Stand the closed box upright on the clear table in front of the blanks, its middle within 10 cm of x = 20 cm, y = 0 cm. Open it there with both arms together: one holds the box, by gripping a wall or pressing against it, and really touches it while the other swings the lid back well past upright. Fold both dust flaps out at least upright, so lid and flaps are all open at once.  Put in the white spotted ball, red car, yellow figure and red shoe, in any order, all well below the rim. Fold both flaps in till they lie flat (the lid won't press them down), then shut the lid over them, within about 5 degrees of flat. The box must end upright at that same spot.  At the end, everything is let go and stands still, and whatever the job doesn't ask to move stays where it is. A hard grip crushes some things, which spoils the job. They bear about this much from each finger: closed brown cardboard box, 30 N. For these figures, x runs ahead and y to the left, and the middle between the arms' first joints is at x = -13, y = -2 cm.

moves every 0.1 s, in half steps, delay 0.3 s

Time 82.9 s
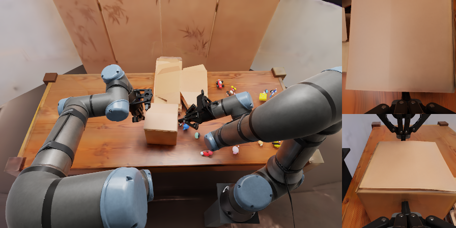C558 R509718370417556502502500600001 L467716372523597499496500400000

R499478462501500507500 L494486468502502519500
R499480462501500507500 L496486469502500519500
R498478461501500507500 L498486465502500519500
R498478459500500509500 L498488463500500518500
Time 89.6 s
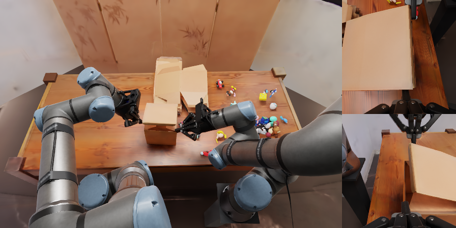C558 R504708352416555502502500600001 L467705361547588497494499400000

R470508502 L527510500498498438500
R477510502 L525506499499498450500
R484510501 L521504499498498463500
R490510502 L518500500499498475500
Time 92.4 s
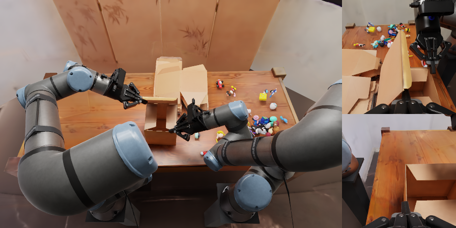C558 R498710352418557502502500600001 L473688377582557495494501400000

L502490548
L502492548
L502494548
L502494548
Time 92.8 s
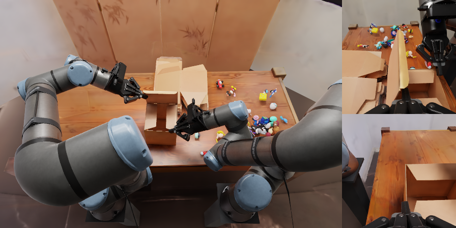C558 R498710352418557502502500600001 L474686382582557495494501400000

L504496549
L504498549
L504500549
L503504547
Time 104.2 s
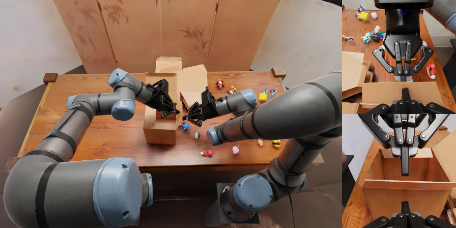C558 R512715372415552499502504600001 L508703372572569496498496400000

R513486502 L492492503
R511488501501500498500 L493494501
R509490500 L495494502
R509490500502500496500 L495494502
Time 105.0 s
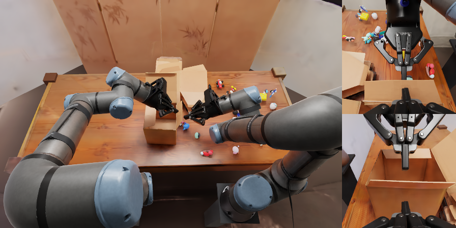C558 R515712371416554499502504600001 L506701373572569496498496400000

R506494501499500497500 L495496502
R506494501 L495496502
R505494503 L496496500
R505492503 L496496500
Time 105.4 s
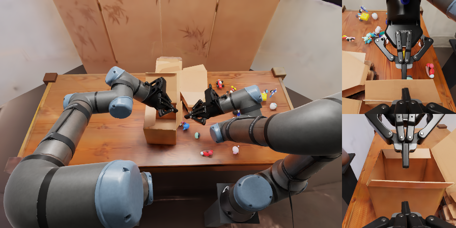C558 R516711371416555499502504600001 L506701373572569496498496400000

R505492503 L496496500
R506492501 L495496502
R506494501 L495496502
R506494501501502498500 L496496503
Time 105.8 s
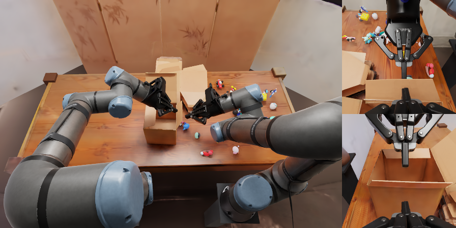C558 R517710371417555499502504600001 L505700373572569496498496400000

R504496502 L497496501
R502498501
hold
hold
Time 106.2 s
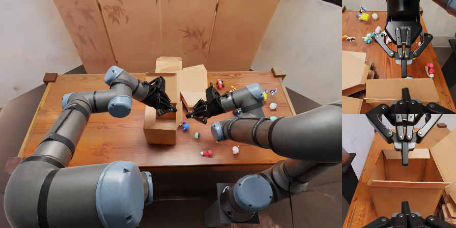C558 R517709371417556499502504600001 L505700373572569496498496400000

hold
hold
hold
R506488501499500497500 L488502501
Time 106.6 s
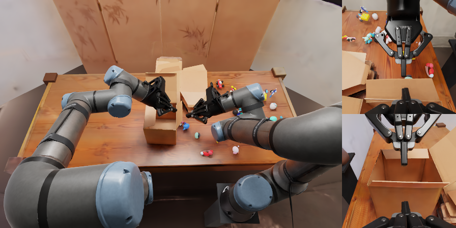C558 R517709372417556500502504600001 L505699373572569496498496400000

R510478503498500495500 L479504503501500498500
R515470505499500493500 L470506502500500496500
R514460507500500491500 L463508502
R512456506501500489500 L459508502499500493500
R511454505499500488500 L457508501499500493500
R504454505500500487500 L457508501499500493500
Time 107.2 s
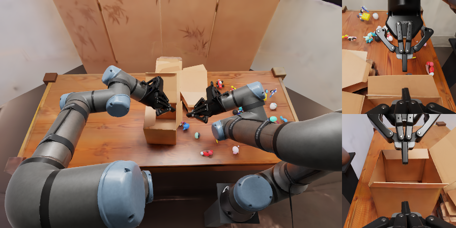C558 R518707372418558500503504600001 L503700373573569496498496400000

R498452504500500487500 L457508501499500493500
R495454504500500487500 L457508501499500493500
R485458503500500487500 L457508501499500493500
R476464503500500487500 L457508501499500493500
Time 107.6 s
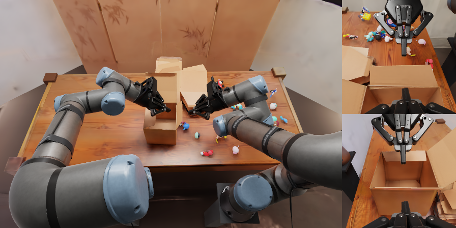C558 R520702372421562500503504600001 L497700374574567496498496400000

R469468504500498487500 L457508501499500493500
R462478503499498488500 L457508501499500493500
R460486504499498488500 L457508501501500494500
R457492505500500491500 L456508502
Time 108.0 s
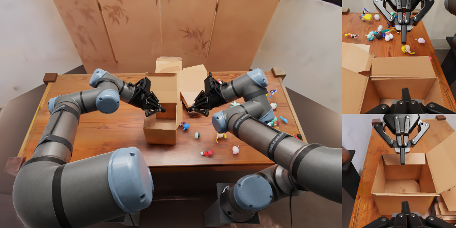C558 R518697373425566500503504600001 L492701374576565496498496400000

R455498504500500491500 L456508502501500494500
R453500505500500491500 L456508502499500493500
R453502505500500491500 L456508502499500493500
R453506505499500493500 L456508502499500493500
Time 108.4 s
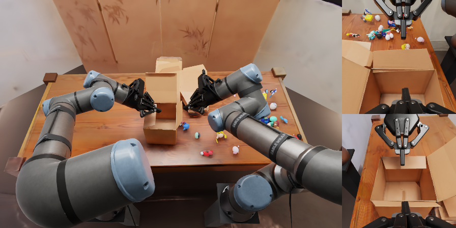C558 R513695373428570499503504600001 L487702374578563496498497400000

R453510505499500493500 L456508502498500495500
R453512503501500494500 L457508501498500495500
R455516504 L457508501498500495500
R456520502 L456508502499500493500
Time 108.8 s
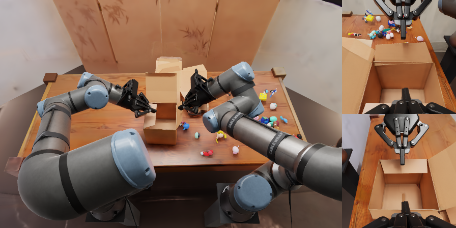C558 R508696373431572499503504600001 L481703374580561496498497400000

R458522503500500496500 L456508502501500494500
R458524503 L456508502501500494500
R461528502 L456508502499498493500
R462530503 L456508502499498493500
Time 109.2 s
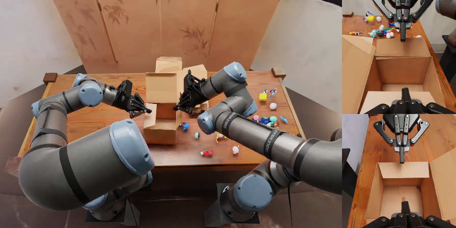C558 R502698374432574499503504600001 L476704374581559496498496400000

R463530502 L459512502498498490500
R465534502 L461516502499500488500
R466534501 L462520501500500487500
R466536501 L468526502500500482500
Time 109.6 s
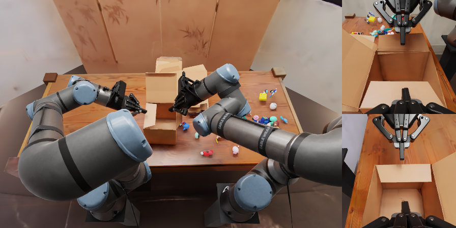C558 R498701374433575499503504600001 L471705375582556496498496400000

R466536501 L473532500499500479500
R466536501 L478534500500500478500
R466536501 L483538498499498475500
R466536501 L487540498499498475500
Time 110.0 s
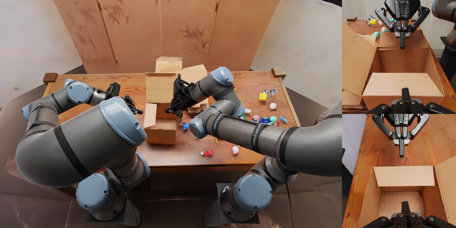C558 R493705374433575499503504600001 L466707375585552496498496400000

R468536502 L492542498499498475500
R468536502 L501542498499498475500
R468538502 L510540498498498477500
R469538500 L515538497500498478500
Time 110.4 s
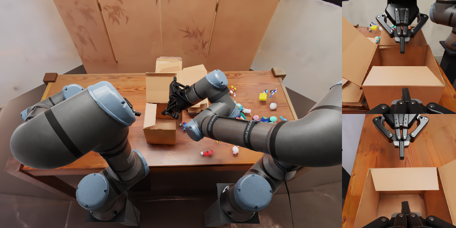C558 R489709374433575499503504600001 L464711375590543497498497400000

R469538500 L524534497498500481500
R469538500 L531532496499500484500
R469538500 L533530497498500486500
R472518502 L529522497499500488500
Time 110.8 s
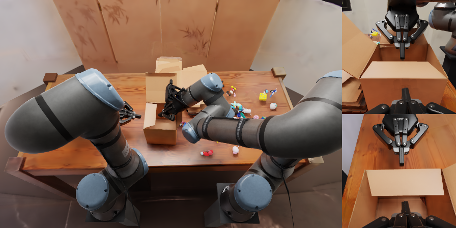C558 R485713374433575499503504600001 L464716375594534497498497400000

R477500502 L520514497499500493500
R480480503 L513508497
R482468504 L508504497
R485462503 L505504498
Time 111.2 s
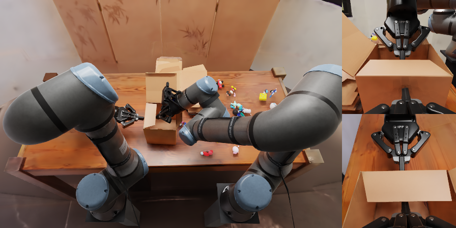C558 R482717374433575499503504600001 L467719375596529497498497400000

R483458503 L504502500
R483458503
R480458503
R480460503
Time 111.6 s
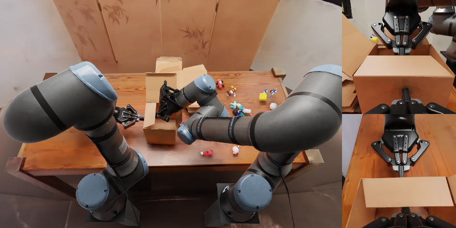C558 R480714375434575499503504600001 L468720374596528497498497400000

R478460504
R473462504
R470466505
R466472505
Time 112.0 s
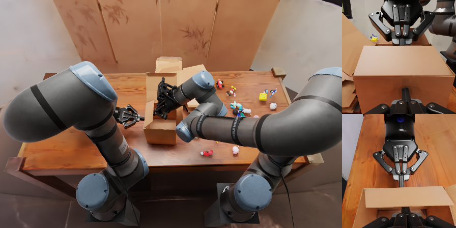C558 R478709375434575499503504600001 L469720374596527497498496400000

R462478503
R460486504
R458494503
R456504502
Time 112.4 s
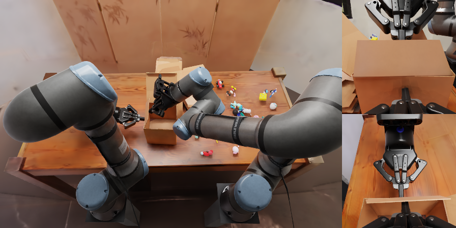C558 R474705375433575499503504600001 L469720374596527497498496400000

R456508502
R458516503
R461520502
R480512503496506498540
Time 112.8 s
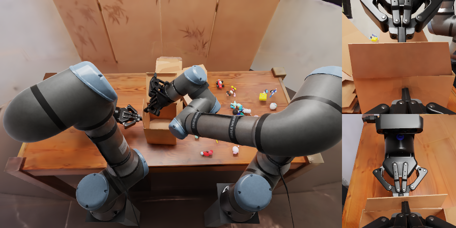C558 R469704376434575499503504600001 L469720374596527497498496400000

R501500503496512495540
R519488503493516492540
R526482502493518492540
R534478499491520491540
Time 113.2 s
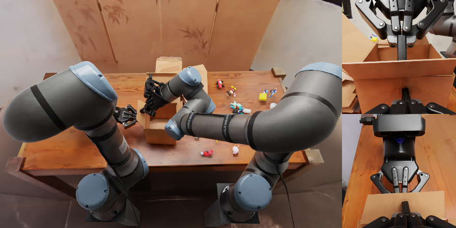C558 R465706376434575499504504600001 L469720374596527497498496400000

R538478499492522489540
R540476500492522489529
R538478499492522489529
R538478499491522491518
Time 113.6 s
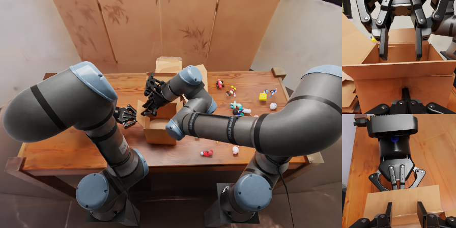C558 R468704376436577502511507599041 L469720374596527497498496400000

R538476499491522491500
R540476500491522491500
R538476499491522491500
R540476500492522489500
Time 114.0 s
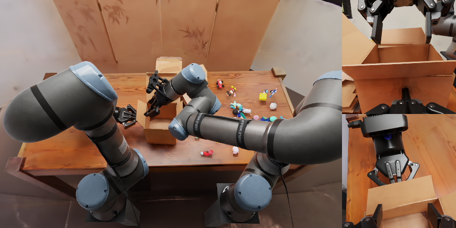C558 R472701376440580505521509597070 L469720374596527497498496400000

R540476500492522489500
R540474500492522489500
R538474501492522489500
R538474501491522491500
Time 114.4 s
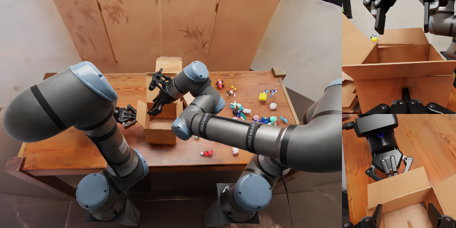C558 R477699376444582508530512595070 L469720374596527497498496400000

R538474499491522491500
R540472500491524491500
R538474501491522491500
R538474501492522489500
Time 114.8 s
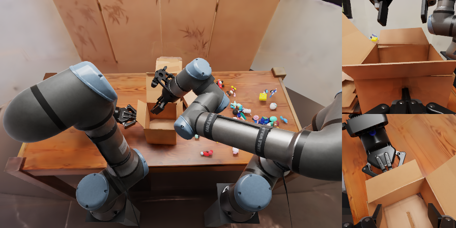C558 R482696376448585510540513591070 L469720374596527497498496400000

R538474499492522489500
R540474500492524489500
R538474499491522491500
R538474499491522491500
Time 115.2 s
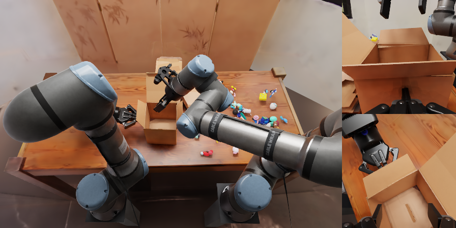C558 R487693376452587512548515586070 L469720374596527497498496400000

R538474499491522491500
R542472501492522489500
R539474502492522489500
R539474502492522489500
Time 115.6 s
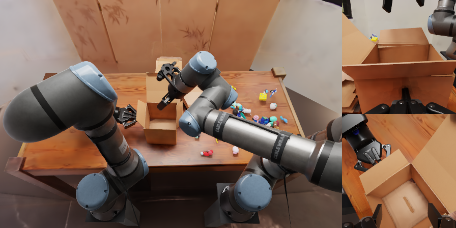C558 R491690376457590513557516581070 L469720374596527497498496400000

R540472500492522489500
R540472500491524491500
R538474499491522491500
R540474500491522491500
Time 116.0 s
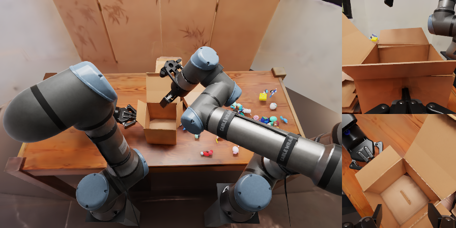C558 R496687376463592513565516575070 L469720374596527497498496400000

R540474500491522491500
R542472501492524489500
R539474502492522489500
R540474500492522489500
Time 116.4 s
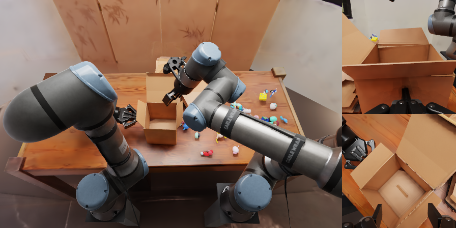C558 R500684376467594513572516568070 L469720374596527497498496400000

R540472500491522491500
R540472500491522491500
R538474499491522491500
R529480501493518492500
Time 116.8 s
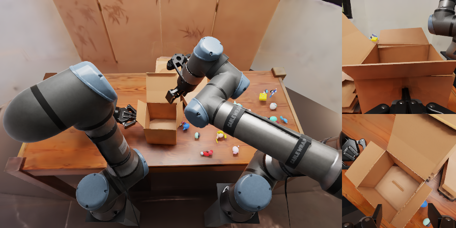C558 R505681376473595513579514560070 L469720374596527497498496400000

R527482500495516493500
R527482500495514493500
R527482500495514493500
R527482500494514495500
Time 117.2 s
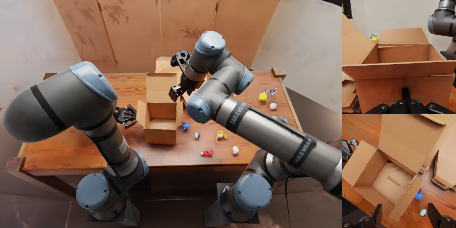C558 R509678376477597512584513552070 L469720374596527497498496400000

R524484501494514495500
R522484500496514495500
R520486501496512495500
R518486500496510495500
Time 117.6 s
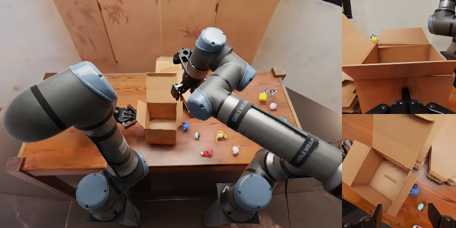C558 R512676376481598511587512547070 L469720374596527497498496400000

R516488499497510496500
R515488501497510496500
R513490500497508496500
R513490500497508496500
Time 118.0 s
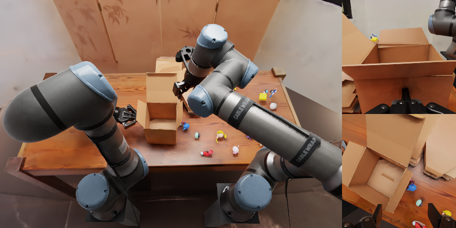C558 R515674375483598510590511542070 L469720374596527497498496400000

R511490501497508496500
R511492501497506496500
R511492501497506496500
R509494500497506496500
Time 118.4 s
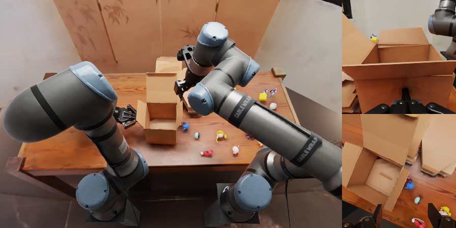C558 R516673375485598509592510539070 L469720374596527497498496400000

R509494500497506496500
R508494502496506498500
R508494502
R508494502498504499500
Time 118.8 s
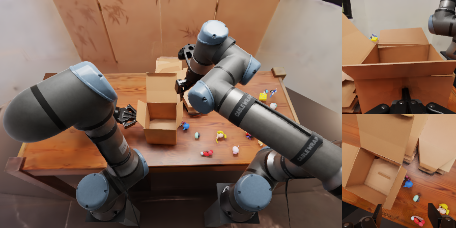C558 R517672375487599509593509536070 L469720374596527497498496400000

R507494499498504499500
R507494499499504497500
R507494499497506496500
R509494500497506496500
